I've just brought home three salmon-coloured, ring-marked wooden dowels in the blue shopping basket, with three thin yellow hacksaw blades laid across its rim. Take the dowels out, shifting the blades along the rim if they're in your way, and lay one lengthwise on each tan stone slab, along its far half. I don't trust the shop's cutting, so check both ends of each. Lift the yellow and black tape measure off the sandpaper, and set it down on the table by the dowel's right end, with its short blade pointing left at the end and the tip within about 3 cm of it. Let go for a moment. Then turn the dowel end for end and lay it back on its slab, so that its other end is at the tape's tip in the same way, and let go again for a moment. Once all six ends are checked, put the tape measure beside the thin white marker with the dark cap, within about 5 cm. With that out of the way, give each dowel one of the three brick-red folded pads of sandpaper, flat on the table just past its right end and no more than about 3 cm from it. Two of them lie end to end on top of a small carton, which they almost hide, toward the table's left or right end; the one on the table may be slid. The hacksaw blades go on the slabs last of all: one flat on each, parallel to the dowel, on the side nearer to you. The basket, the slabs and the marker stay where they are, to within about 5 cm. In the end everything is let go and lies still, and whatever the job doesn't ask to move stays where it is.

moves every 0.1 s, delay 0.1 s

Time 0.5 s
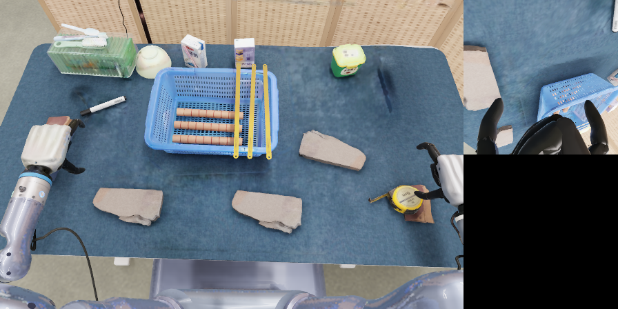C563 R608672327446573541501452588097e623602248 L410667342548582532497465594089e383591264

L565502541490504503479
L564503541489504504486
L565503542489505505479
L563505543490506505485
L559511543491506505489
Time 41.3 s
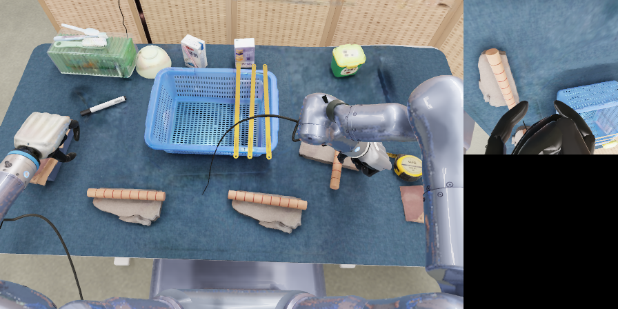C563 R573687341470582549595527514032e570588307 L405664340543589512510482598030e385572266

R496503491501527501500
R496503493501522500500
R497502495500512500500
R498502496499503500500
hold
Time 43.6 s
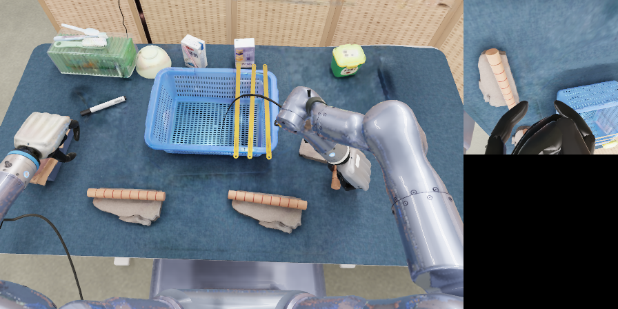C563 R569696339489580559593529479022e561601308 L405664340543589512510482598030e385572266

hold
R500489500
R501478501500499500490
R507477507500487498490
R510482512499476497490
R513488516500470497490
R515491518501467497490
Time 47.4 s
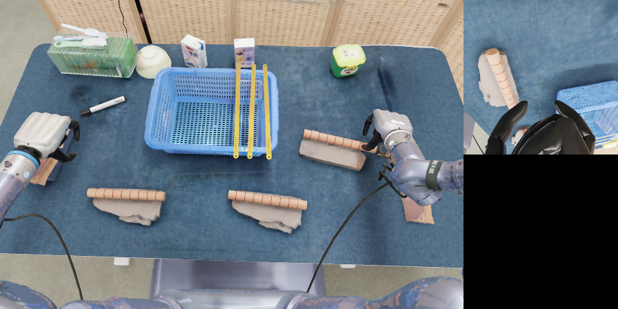C563 R588687357446584508520503598042e603586290 L405664340543589512510482598031e385572266

R545498478499487498539
R540499479500487498526
R534500481501488498519
R534501480501490496509
R530504482502491496506
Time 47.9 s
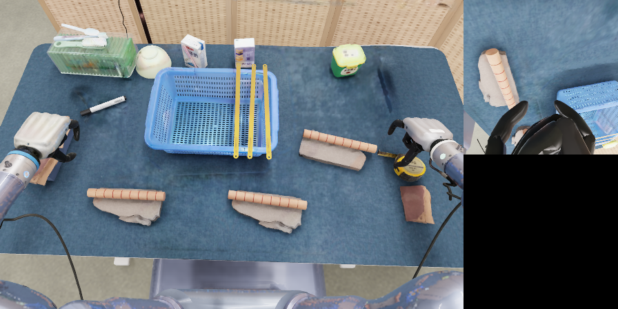C563 R606685348446584498499502600088e616584273 L405664340543589512510482598031e385572266

R528505485503491497500
R525507486503491498500
R522508486502491497500
R512506490501494498500
R503503496
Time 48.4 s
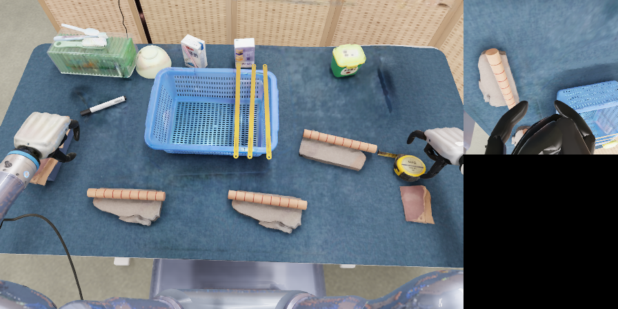C563 R618687341449586495486498599089e620588266 L405664340543589512510482598031e385572266

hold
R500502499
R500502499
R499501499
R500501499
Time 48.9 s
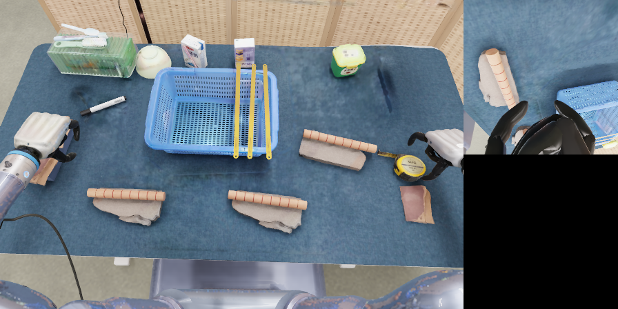C563 R619687341449586494484498599089e620589266 L405664340543589512510482598031e385572266

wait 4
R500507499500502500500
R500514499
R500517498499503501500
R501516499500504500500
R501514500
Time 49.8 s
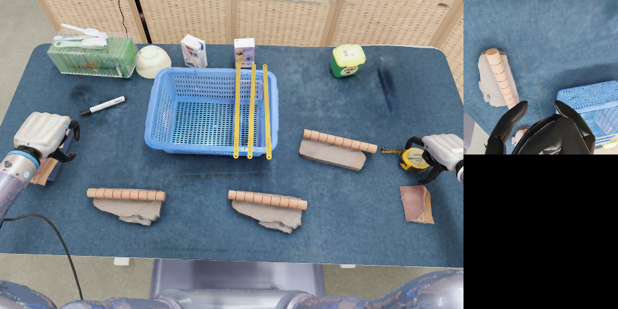C563 R619692340450586495487498599089e620593266 L405664340543589512510482598031e385572266

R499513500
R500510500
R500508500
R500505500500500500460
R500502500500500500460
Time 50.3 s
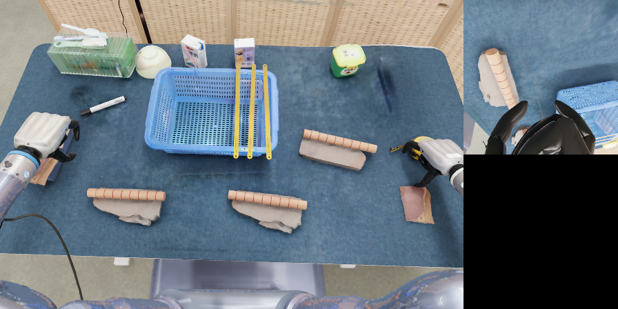C563 R619697340449586497489497599082e620598266 L405664340543589512510482598031e385572266

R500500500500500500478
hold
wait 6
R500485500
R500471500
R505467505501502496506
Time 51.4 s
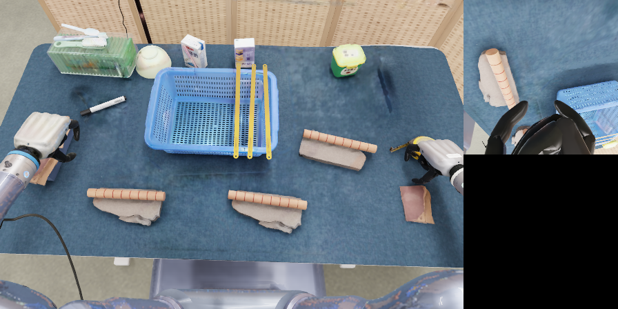C563 R618695339449586496489498599052e620595266 L405664340543589512510482598031e385572266

R507471508501503493506
R509484513499506491522
R512494518499508488522
R509498520498510488533
R508497521497510489524
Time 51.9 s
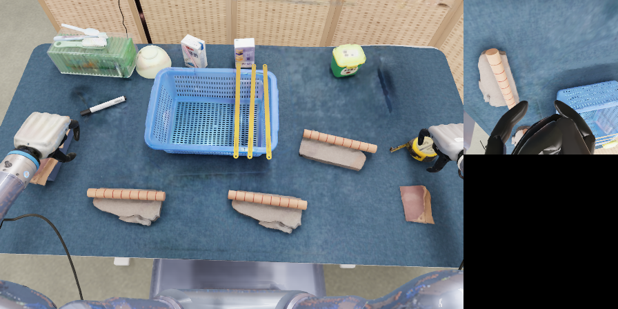C563 R624686345467594499496500600073e619585268 L405664340543589512510482598031e385572266

R508500521495509491514
R510502521494507491505
R510504519493505492500
R508506517493504494500
R503505510496502497500
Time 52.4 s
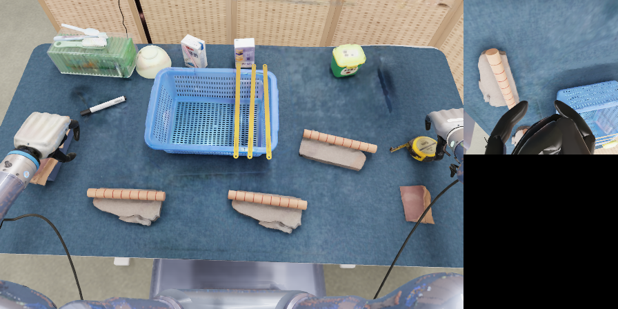C563 R631686354484598492510510599089e611583281 L405664340543589512510482598031e385572266

R498502504
R498501500
hold
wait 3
R499508500
R499515499
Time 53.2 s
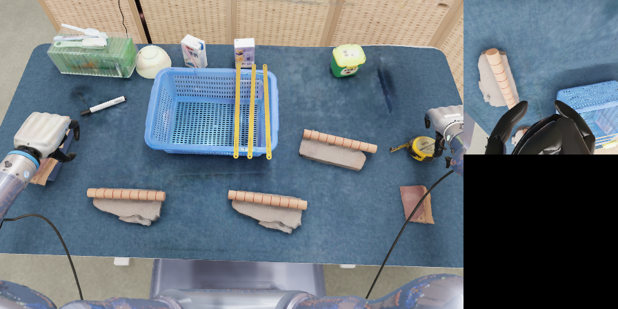C563 R631687356486598490511512599089e609584285 L405664340543589512510482598031e385572266

R500518498
R500516499
R500514499
R500513499
R501510499
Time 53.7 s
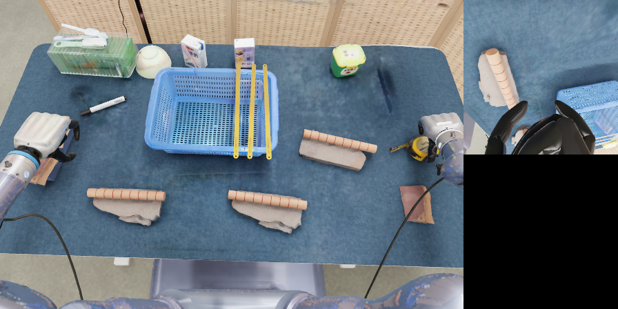C563 R631695355485598489511513599089e609590286 L405664340543589512510482598031e385572266

R501508499
R501504500500500500460
R501501500500500500460
R501500500500500500478
R500500500500500500482
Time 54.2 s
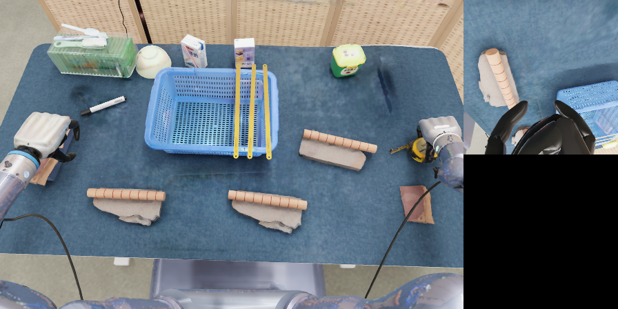C563 R631698355485598489511513599072e609592286 L405664340543589512510482598031e385572266

R500500500500500500482
R500500500500500500482
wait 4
R500489500
R499479499
R491474487499504500490
R481476473497507500490
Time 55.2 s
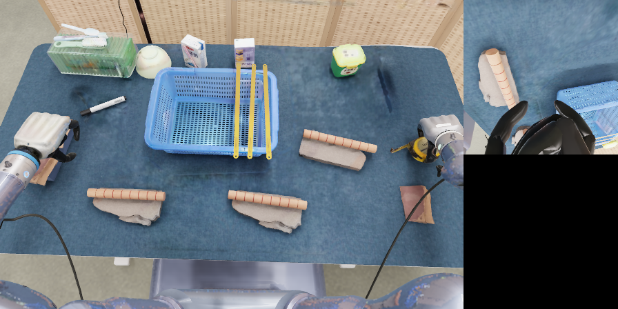C563 R630693353485598488511514598073e608588286 L405664340543589512510482598031e385572266

R466483462496511501490
R459486461497514501490
R452491461498514501490
R452493463499514500490
R449496463500513499490
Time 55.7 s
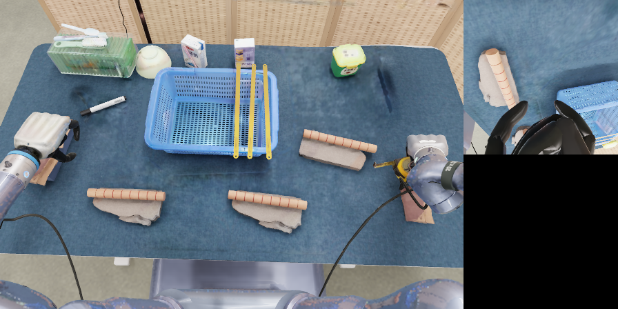C563 R610688333479597485531521593073e599578292 L405664340543589512510482598031e385572266

R448498462501512499490
R448500461501511499490
R449501460502510498490
R450501462503508497490
R451500462502507496490
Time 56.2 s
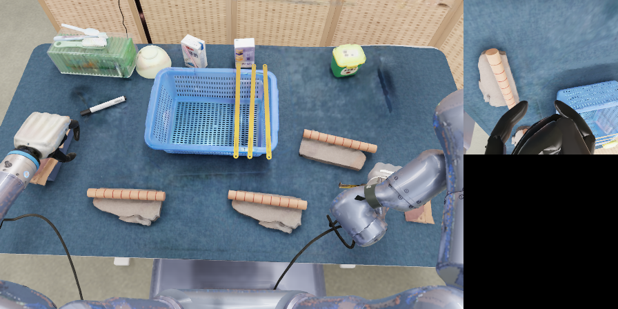C563 R583688314477597493551518584073e580592304 L405664340543589512510482598031e385572266

R460505470502506495490
R469510478502504496490e444527498
R483518487501502497490e458514496
R492524494
R498518498
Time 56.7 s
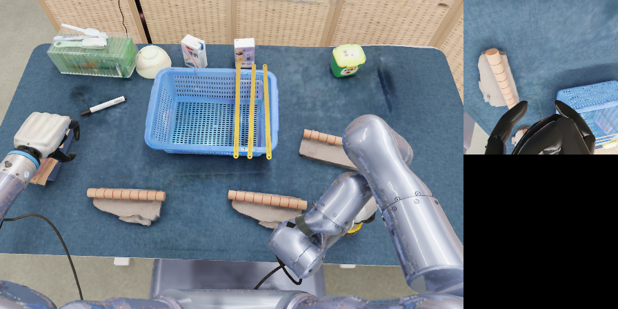C563 R567694303481598498559513580073e556608306 L405664340543589512510482598031e385572266

R499509500
R502503501e491495500
R501501500e491494501
hold
hold
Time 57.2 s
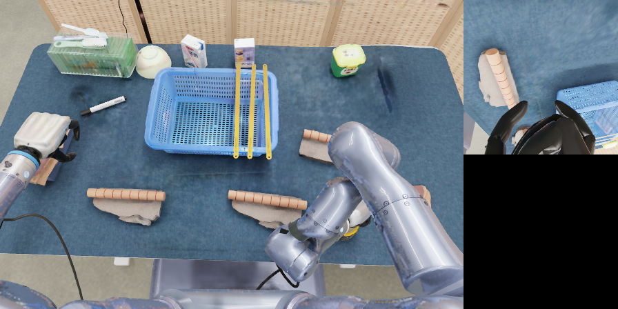C563 R566698303481598497559513580073e552610306 L405664340543589512510482598031e385572266

hold
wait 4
R501499501500500500528
R501498501500500500528
R500499500500500500517
R499500500500500500506e495497500
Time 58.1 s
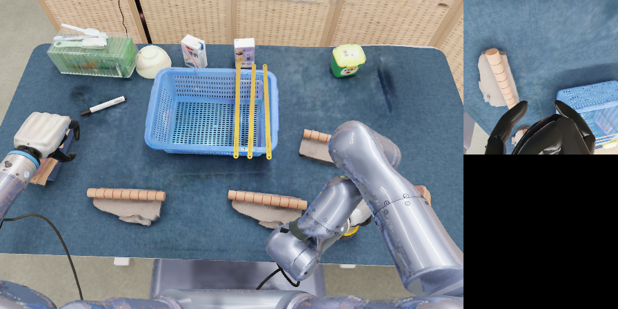C563 R567697303482598498559513580088e552609306 L405664340543589512510482598031e385572266

Re495497500
hold
hold
hold
R501485501
R502470502
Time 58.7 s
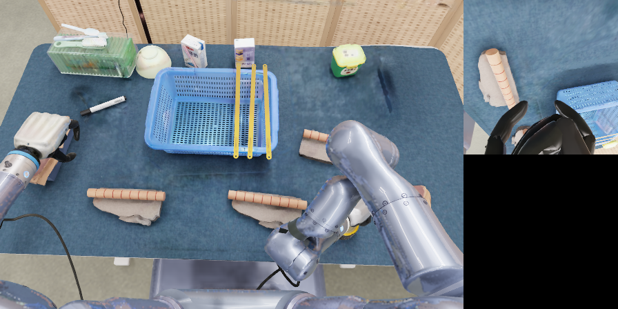C563 R566696303482598497559513580089e552607306 L405664340543589512510482598031e385572266

R507472511499498503500
R511482516498496506500e526461506
R516497524495494511491e549456502
R519507530492492515491
R490504527494492515473
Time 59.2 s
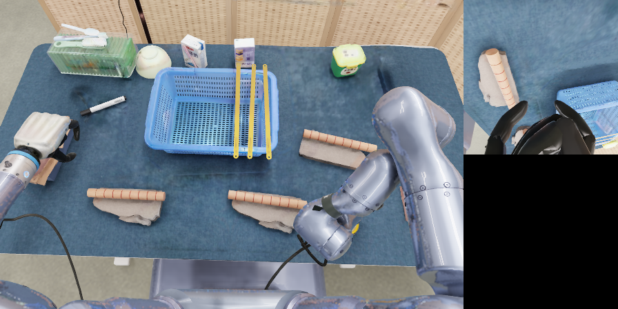C563 R571689310472595489550524583089e564591308 L405664340543589512510482598031e385572266

R459497519496491512475
R434497513496489511471
R433497509497490509481
R435499505497490508492
R439499503497490507500
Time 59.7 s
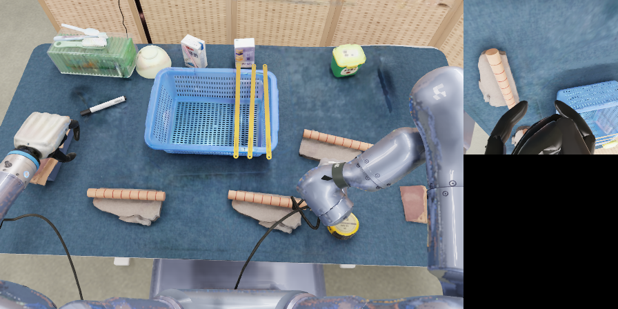C563 R550688319458588476529538588041e568581307 L405664340543589512510482598031e385572266

R449499502497493506500
R458500501497494505500
R477501500498497502500e494505501
R491500499e499505501
hold
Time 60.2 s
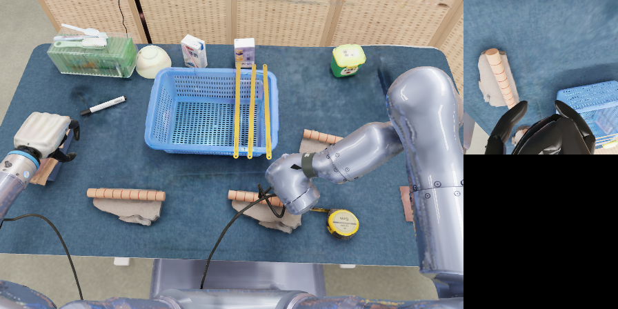C563 R530688321454583468517543589041e560582307 L405664340543589512510482598031e385572266

hold
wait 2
R499508495
R499515492
R499518491
R499517493
